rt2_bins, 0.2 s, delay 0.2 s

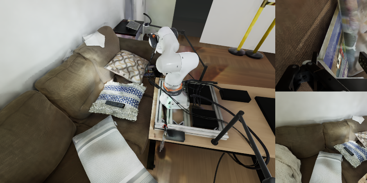R 176 -602 67, 66 -47 -58, 46 -36 81, 74. Camera 107 732 1105, 13 -69 -71, -98 -18 0

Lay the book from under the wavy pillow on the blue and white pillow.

0 126 127 123 122 117 138 163
